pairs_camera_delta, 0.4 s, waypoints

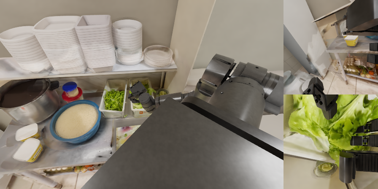R -18 21 1041, 24 60 76, -6 79 -60, 47, tips -58 -62 139, -72 -121 139, -45 -133 134, -5 -90 64. L -591 531 456, -83 15 53, 35 -60 72, 129, tips -62 47 147, -95 192 126, -74 219 119, -11 105 32. Base. Head -48 48. Camera 893, 1 -68 -73

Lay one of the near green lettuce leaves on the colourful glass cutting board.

R: position x=+2 y=-35 z=-45 rotation rx=+0.0 ry=+0.1 rz=+0.2 grip=-1 thumb thumb_x=+0 thumb_y=+0 thumb_z=+0 index index_x=+0 index_y=-1 index_z=+0 ring ring_x=+0 ring_y=+0 ring_z=+0 | L: position x=+0 y=+0 z=+0 rotation rx=+0.1 ry=+0.0 rz=+0.0 index index_x=+0 index_y=+0 index_z=+0 | base forward=+0 left=+0 turn_left=+0.0 | head pan=+0.1 tilt=-0.1
